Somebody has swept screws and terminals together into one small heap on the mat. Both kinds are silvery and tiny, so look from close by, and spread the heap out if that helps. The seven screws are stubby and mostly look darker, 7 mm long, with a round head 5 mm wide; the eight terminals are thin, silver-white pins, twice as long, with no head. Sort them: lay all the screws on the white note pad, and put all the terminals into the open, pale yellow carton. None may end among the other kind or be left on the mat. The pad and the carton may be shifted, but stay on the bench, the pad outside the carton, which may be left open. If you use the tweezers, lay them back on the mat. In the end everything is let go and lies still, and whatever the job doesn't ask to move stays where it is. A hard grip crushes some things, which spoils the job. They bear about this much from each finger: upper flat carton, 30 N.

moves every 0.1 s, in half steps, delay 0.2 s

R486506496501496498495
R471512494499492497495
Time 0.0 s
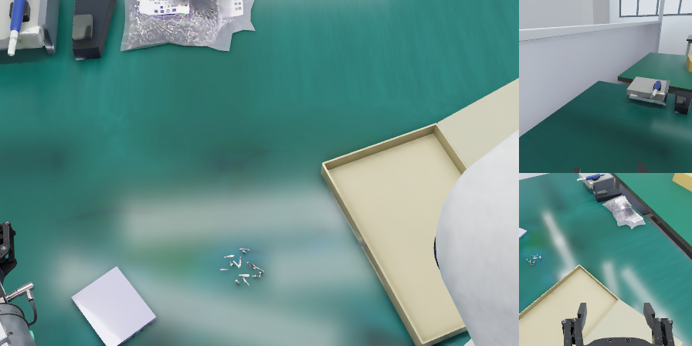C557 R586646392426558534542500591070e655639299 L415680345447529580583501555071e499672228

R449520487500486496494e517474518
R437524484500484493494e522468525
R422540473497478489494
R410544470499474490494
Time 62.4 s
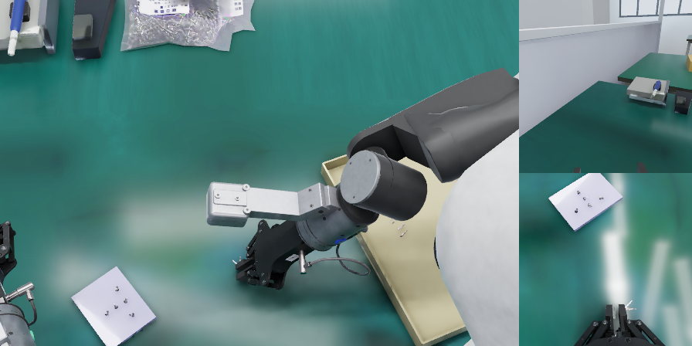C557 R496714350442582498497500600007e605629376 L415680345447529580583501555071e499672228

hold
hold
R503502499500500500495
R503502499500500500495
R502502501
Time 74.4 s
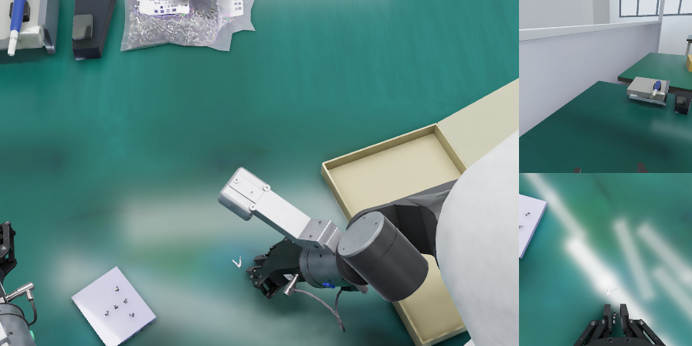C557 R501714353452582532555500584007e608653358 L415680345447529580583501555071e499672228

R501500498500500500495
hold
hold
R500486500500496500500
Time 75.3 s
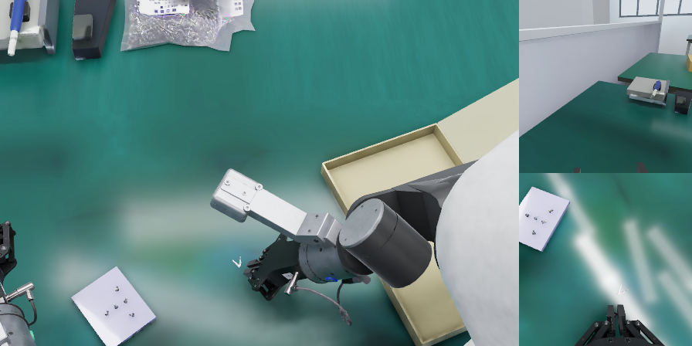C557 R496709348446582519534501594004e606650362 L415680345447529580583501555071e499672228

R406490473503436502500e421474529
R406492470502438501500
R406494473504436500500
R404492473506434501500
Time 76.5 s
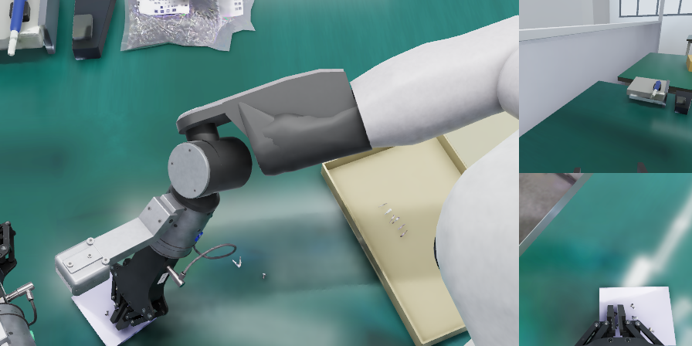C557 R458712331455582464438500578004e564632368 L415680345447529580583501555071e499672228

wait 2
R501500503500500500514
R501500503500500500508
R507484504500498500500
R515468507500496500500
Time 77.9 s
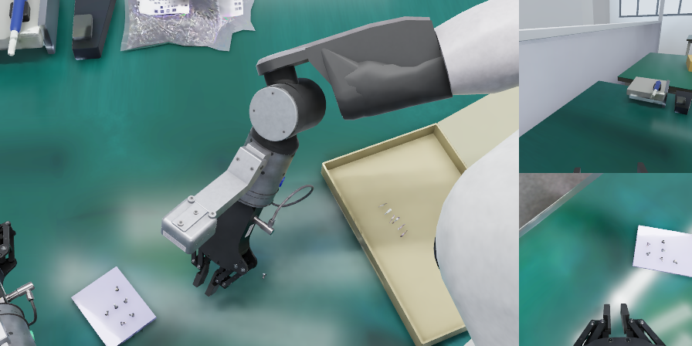C557 R491707344465582455420499561012e588624378 L415680345447529580583501555071e499672228

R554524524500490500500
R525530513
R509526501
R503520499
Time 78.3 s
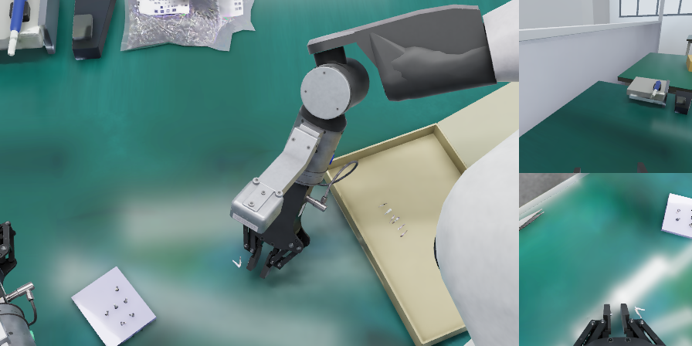C557 R503711349468582452416499555012e597623379 L415680345447529580583501555071e499672228

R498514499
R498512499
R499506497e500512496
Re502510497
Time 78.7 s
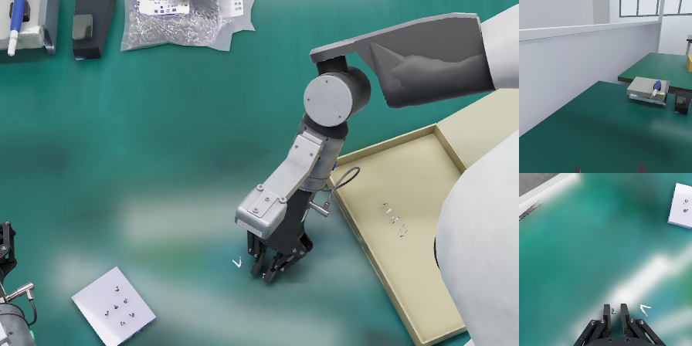C557 R503714350468582452416500555012e597625378 L415680345447529580583501555071e499672228

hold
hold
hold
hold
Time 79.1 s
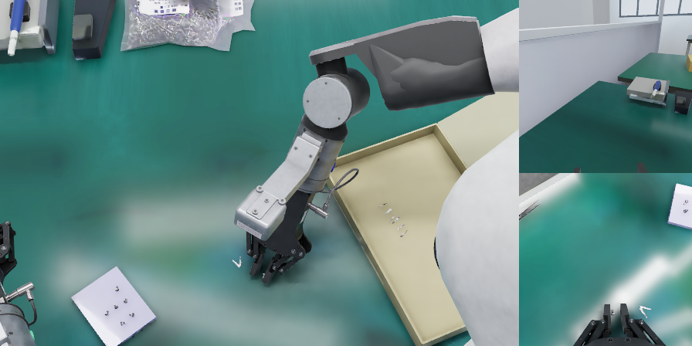C557 R503714349468582452416499555011e597626378 L415680345447529580583501555071e499672228

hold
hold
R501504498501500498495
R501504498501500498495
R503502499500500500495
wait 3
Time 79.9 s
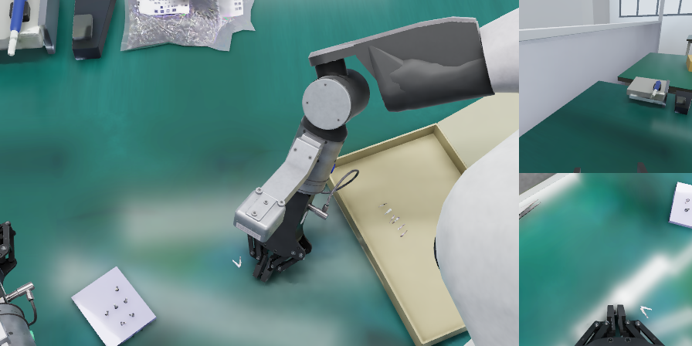C557 R503715349468582453417500555004e597626378 L415680345447529580583501555071e499672228

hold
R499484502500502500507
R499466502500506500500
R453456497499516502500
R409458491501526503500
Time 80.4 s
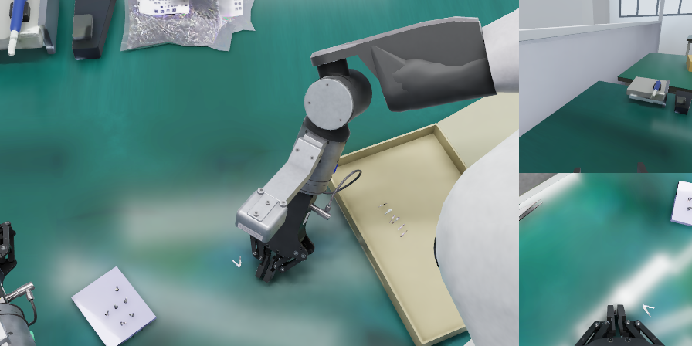C557 R504713349469582453418501557004e596626378 L415680345447529580583501555071e499672228

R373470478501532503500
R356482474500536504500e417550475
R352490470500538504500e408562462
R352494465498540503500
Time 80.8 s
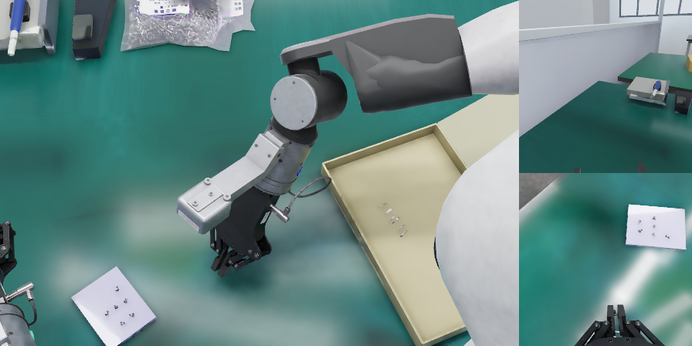C557 R482708348458583463434499575004e587629375 L415680345447529580583501555071e499672228

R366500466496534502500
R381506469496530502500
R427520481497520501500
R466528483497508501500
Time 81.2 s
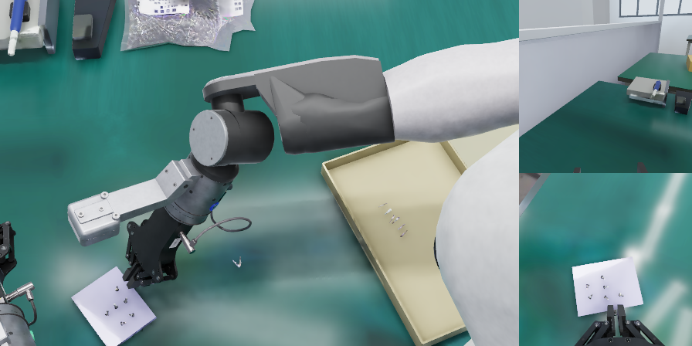C557 R456709344449583476456499590004e570639367 L415680345447529580583501555071e499672228

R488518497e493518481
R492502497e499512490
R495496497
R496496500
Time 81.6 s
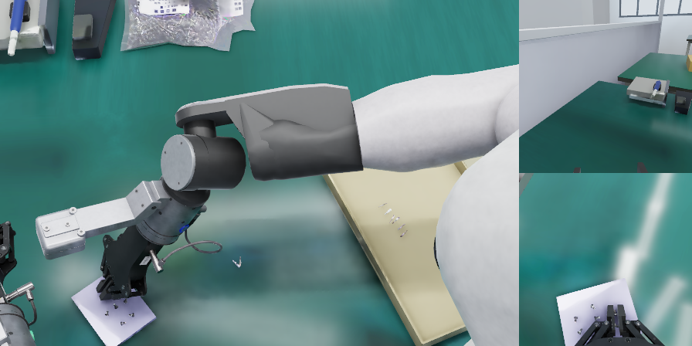C557 R452713342448583477459500591004e565642362 L415680345447529580583501555071e499672228

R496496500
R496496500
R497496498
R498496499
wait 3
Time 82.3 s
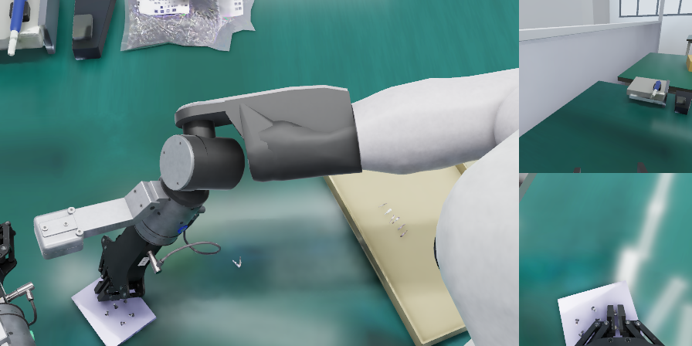C557 R451713341448582477459500591004e565643362 L415680345447529580583501555071e499672228

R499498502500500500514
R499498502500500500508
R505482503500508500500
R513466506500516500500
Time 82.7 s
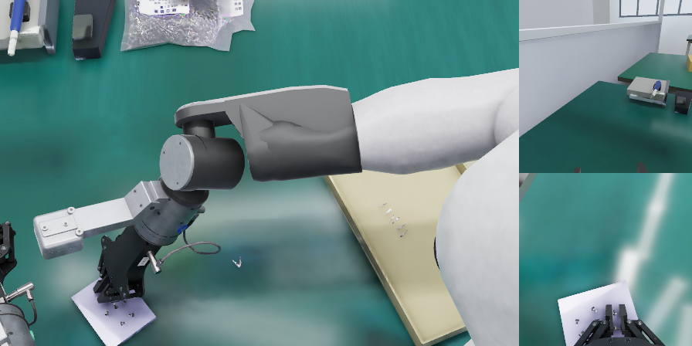C557 R451713341448582477459500591013e566644362 L415680345447529580583501555071e499672228

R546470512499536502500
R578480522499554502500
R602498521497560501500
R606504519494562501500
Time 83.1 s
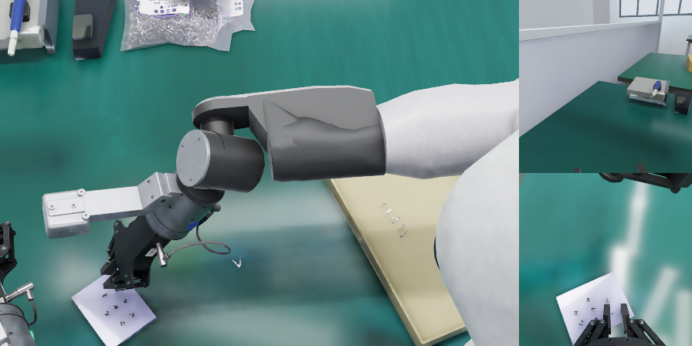C557 R459706347443582493484498599012e575651357 L415680345447529580583501555071e499672228

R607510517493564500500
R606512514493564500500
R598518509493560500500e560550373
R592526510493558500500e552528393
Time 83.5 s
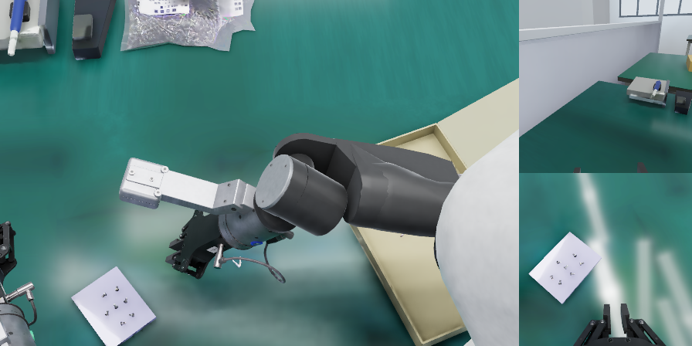C557 R479705354445581520531497595012e593667339 L415680345447529580583501555071e499672228

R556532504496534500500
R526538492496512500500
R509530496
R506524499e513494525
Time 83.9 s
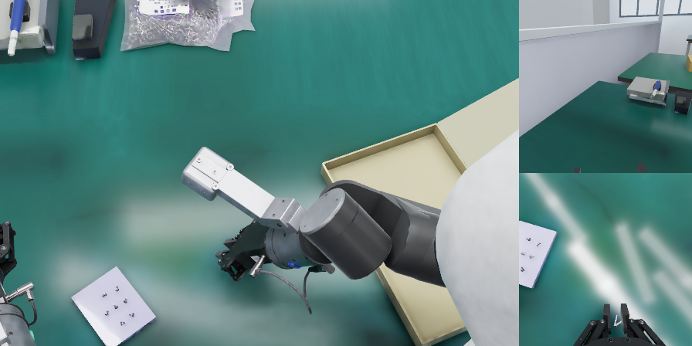C557 R491710356451581532555500584012e601672324 L415680345447529580583501555071e499672228

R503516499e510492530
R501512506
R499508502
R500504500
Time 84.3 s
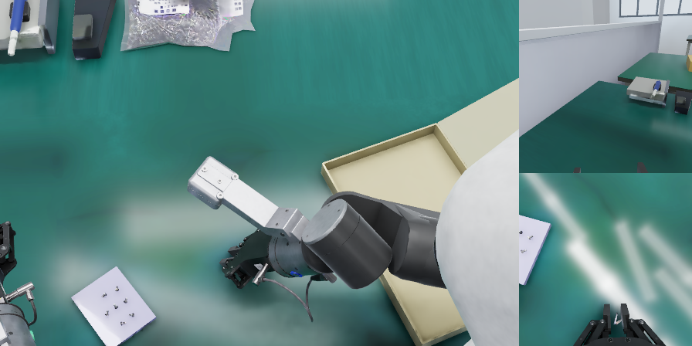C557 R492714356452582532555500583012e602672327 L415680345447529580583501555071e499672228

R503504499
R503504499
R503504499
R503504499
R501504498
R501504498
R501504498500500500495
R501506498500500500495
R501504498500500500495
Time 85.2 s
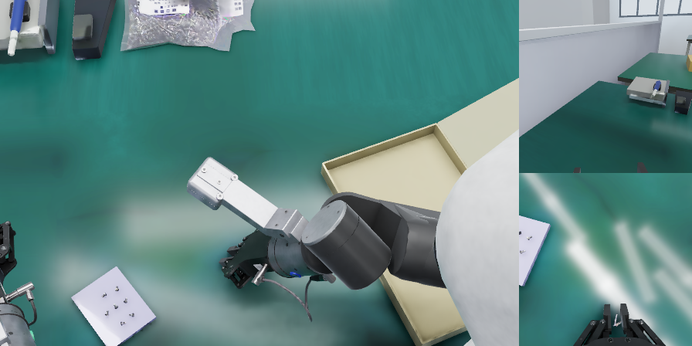C557 R492714356452581532555500583009e603671327 L415680345447529580583501555071e499672228

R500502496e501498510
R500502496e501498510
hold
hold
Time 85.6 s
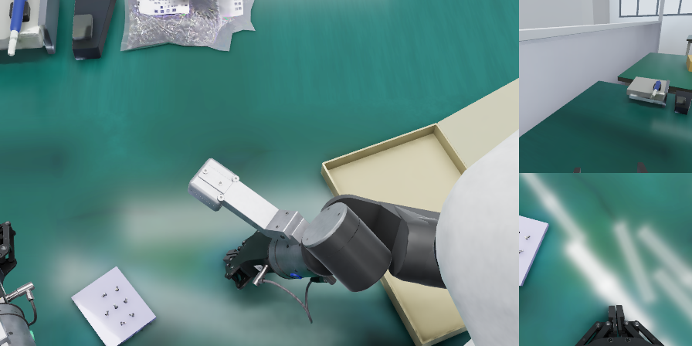C557 R492715356452581532556500583000e603671328 L415680345447529580583501555071e499672228

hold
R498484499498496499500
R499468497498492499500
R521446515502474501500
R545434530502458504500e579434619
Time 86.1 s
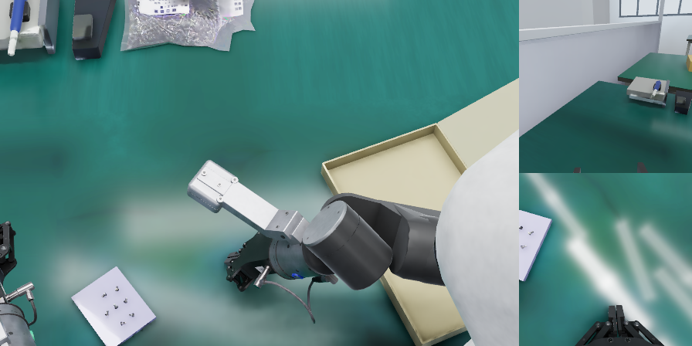C557 R493713355452583529553500585000e606668333 L415680345447529580583501555071e499672228

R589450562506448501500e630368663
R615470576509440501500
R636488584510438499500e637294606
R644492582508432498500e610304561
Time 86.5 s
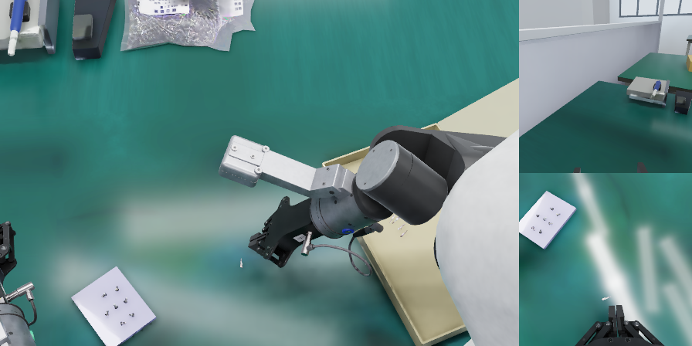C557 R506705360442581509519503598000e622651351 L415680345447529580583501555071e499672228

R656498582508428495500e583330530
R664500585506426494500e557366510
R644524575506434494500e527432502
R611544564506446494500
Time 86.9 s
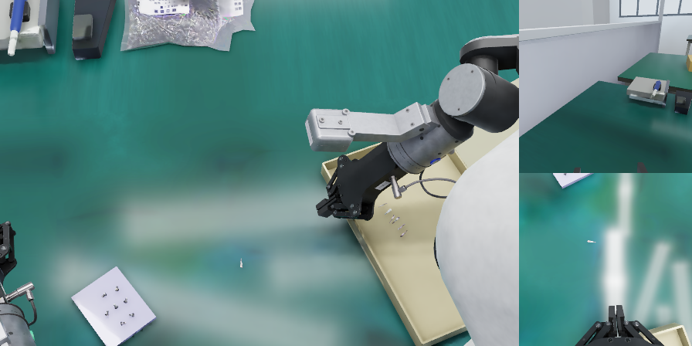C557 R530704371443580483472501596001e638625362 L415680345447529580583501555071e499672228

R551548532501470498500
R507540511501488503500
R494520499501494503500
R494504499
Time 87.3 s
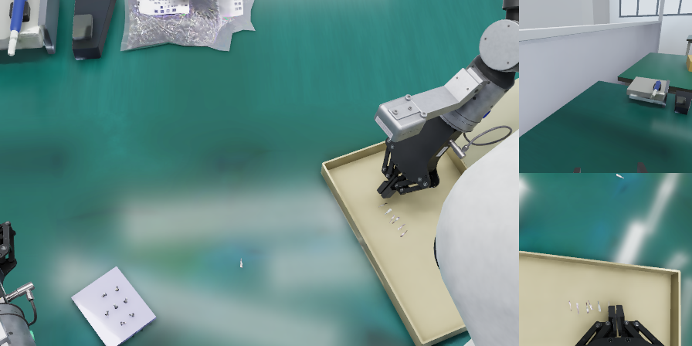C557 R545713379451582471449500586001e640620362 L415680345447529580583501555071e499672228

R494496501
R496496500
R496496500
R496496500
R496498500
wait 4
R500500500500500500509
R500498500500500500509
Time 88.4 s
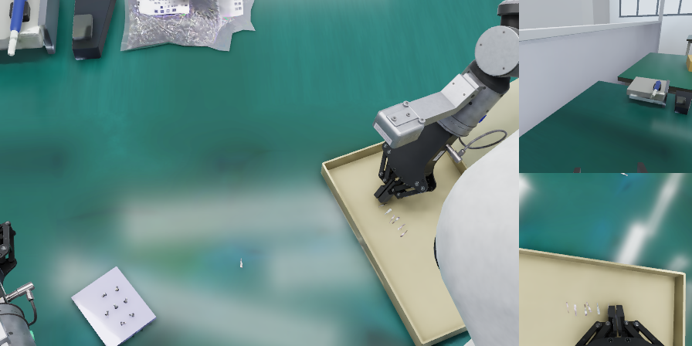C557 R544713379451582470448499585001e639622362 L415680345447529580583501555071e499672228

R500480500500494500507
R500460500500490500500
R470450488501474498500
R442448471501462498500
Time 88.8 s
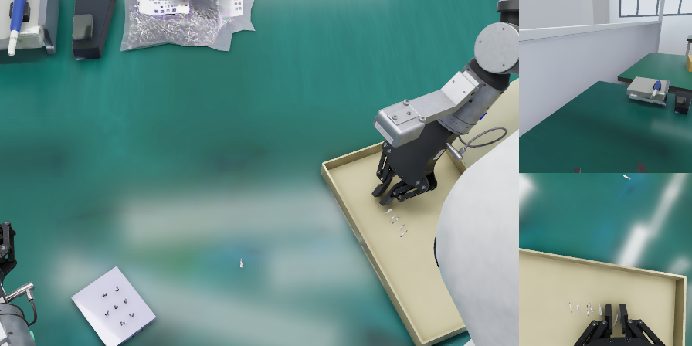C557 R544710378452582468444500583009e636624363 L415680345447529580583501555071e499672228

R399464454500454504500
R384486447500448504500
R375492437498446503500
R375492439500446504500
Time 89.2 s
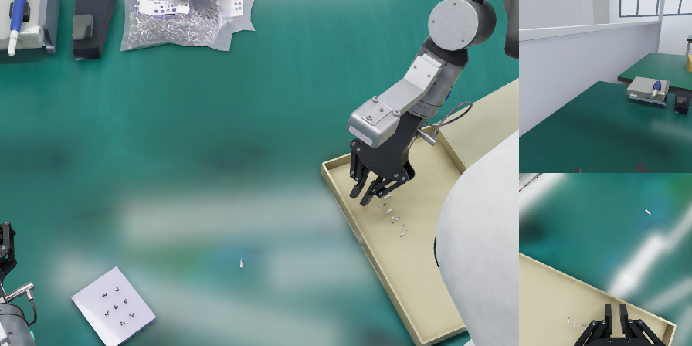C557 R530704370467583455420501560009e623630368 L415680345447529580583501555071e499672228

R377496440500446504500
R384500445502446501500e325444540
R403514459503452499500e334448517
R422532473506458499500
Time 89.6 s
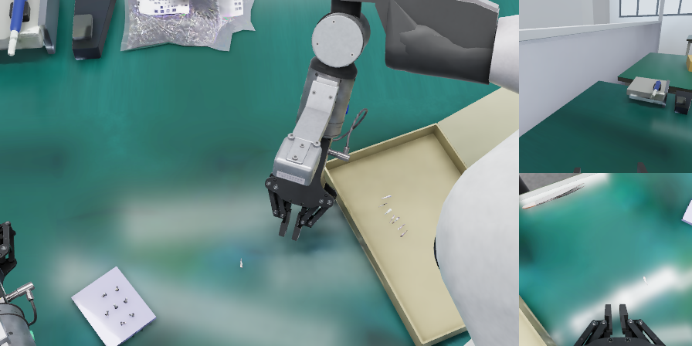C557 R506705356485581443403500525009e594634373 L415680345447529580583501555071e499672228

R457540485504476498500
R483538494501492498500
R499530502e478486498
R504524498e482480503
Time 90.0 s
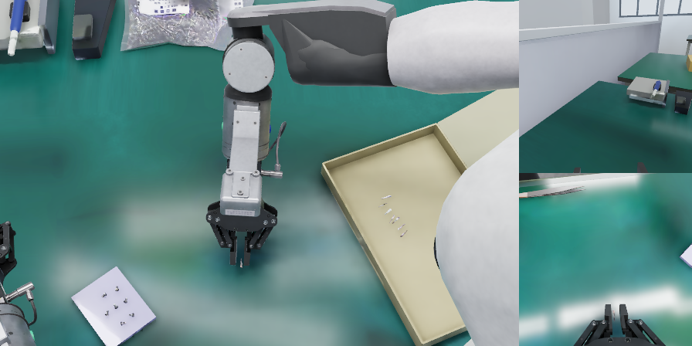C557 R496711352496582443400499506009e572629373 L415680345447529580583501555071e499672228

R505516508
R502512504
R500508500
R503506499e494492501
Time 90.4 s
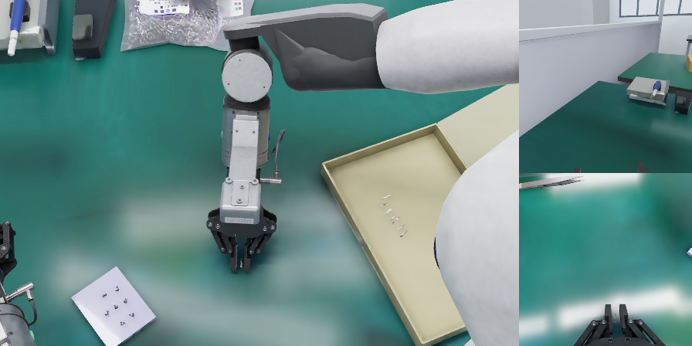C557 R496714352496582443400500506009e569627373 L415680345447529580583501555071e499672228

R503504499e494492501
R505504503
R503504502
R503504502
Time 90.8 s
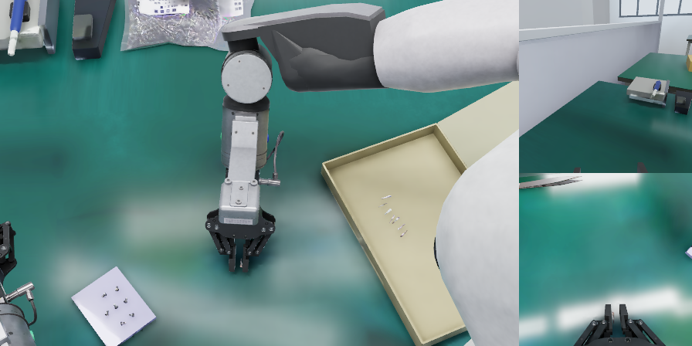C557 R496714352496582442400499506009e568627373 L415680345447529580583501555071e499672228

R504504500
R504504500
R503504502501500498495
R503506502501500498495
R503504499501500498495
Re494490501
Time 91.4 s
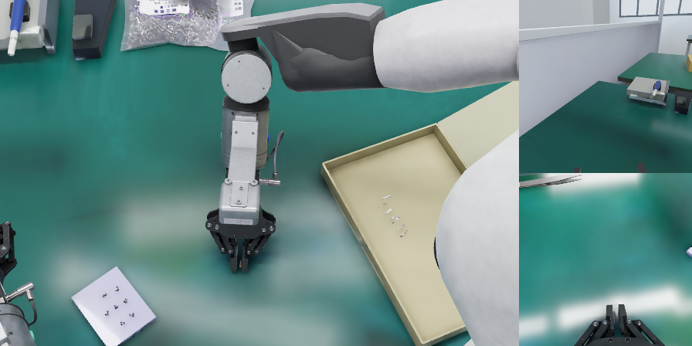C557 R496715352496582443400500506001e568626373 L415680345447529580583501555071e499672228

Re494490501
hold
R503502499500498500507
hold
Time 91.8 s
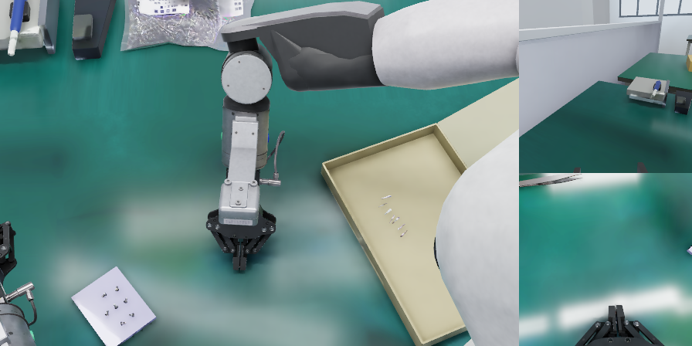C557 R496715352496582443400500506001e568625373 L415680345447529580583501555071e499672228

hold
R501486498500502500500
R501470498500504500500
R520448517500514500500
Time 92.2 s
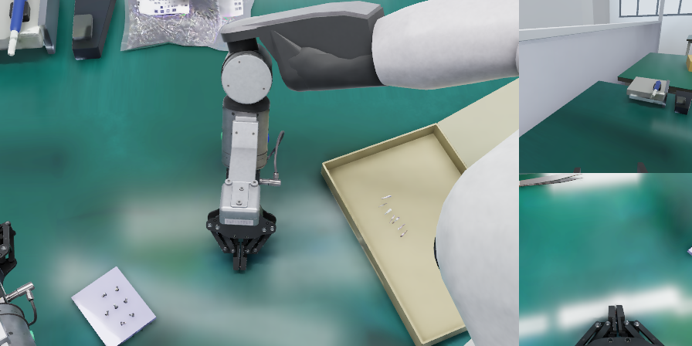C557 R497714352497582443400500506001e570624374 L415680345447529580583501555071e499672228

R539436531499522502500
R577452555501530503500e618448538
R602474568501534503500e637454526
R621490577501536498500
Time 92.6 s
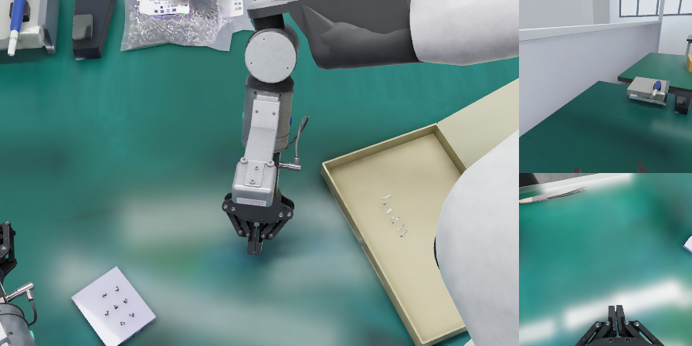C557 R504705356488582444402500520001e584619378 L415680345447529580583501555071e499672228

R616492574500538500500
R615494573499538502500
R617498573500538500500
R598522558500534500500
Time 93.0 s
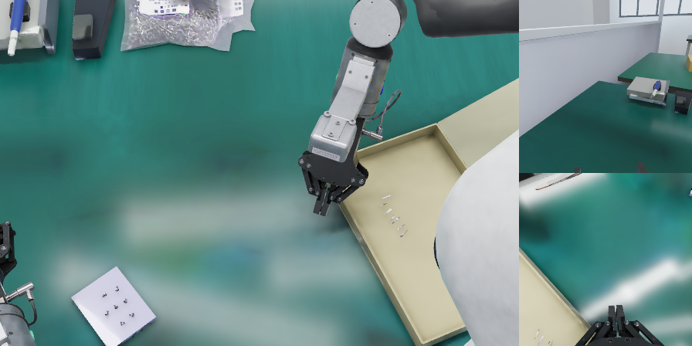C557 R528704371475582449410500544001e609613379 L415680345447529580583501555071e499672228

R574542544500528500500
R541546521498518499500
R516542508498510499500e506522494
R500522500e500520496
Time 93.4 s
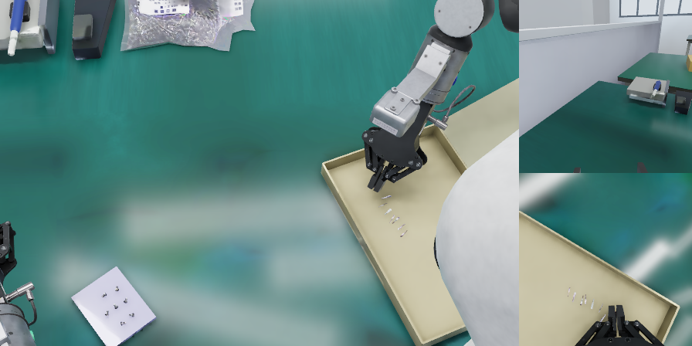C557 R544710381466582455421500561001e622612375 L415680345447529580583501555071e499672228

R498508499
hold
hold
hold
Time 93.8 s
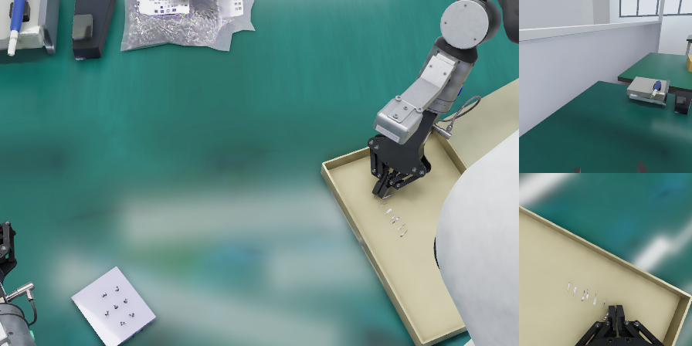C557 R544713381465582455422501562001e623614375 L415680345447529580583501555071e499672228

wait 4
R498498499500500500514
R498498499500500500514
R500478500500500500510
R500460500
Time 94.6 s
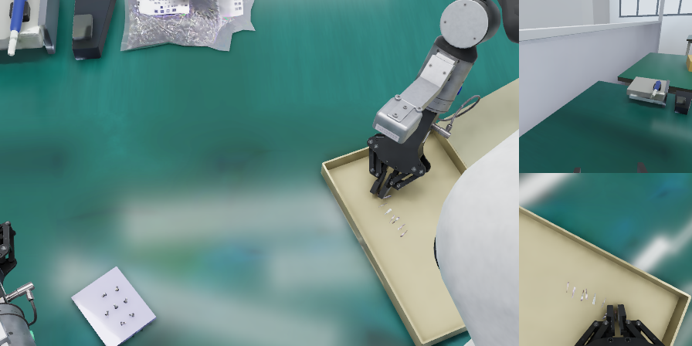C557 R543713381465582455422500562013e623613375 L415680345447529580583501555071e499672228

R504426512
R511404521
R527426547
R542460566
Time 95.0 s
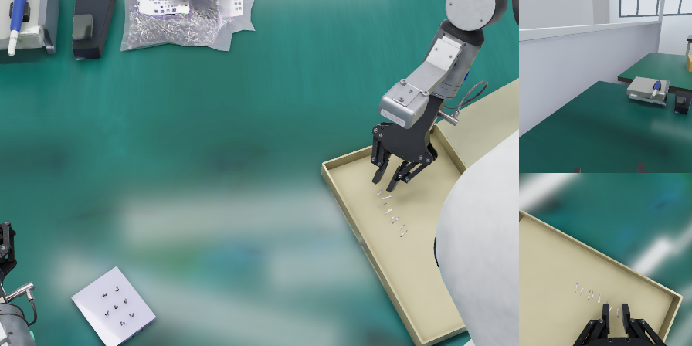C557 R545701381466582454421502561014e626611374 L415680345447529580583501555071e499672228

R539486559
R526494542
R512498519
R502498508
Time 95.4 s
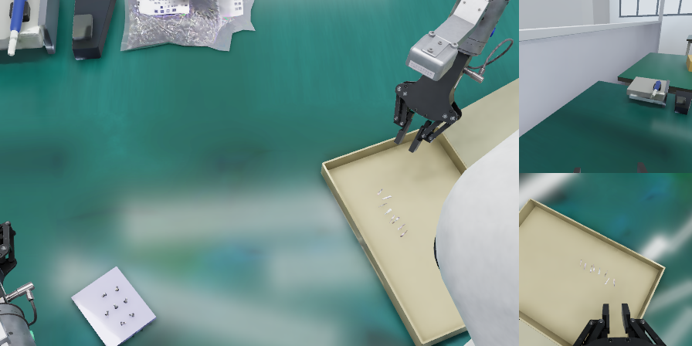C557 R553696392465582455421501562014e629608372 L415680345447529580583501555071e499672228

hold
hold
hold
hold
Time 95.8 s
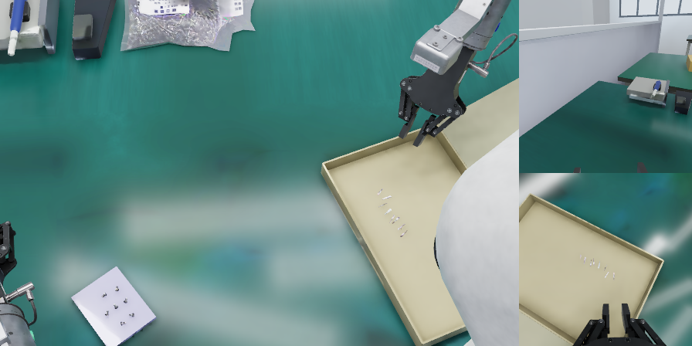C557 R553696392465582455422501562014e629608372 L415680345447529580583501555071e499672228

hold
hold
hold
hold
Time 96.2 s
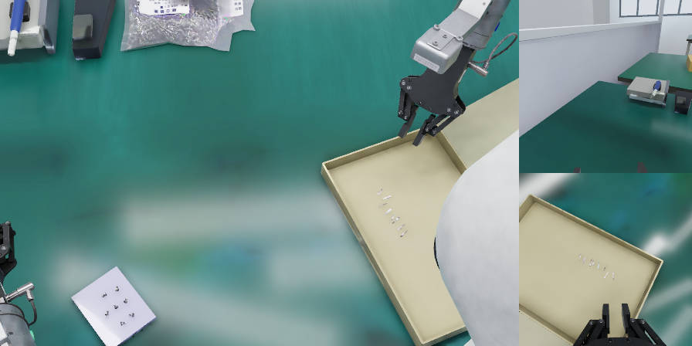C557 R553696393465582455422501562014e629608372 L415680345447529580583501555071e499672228

hold
hold
hold
hold
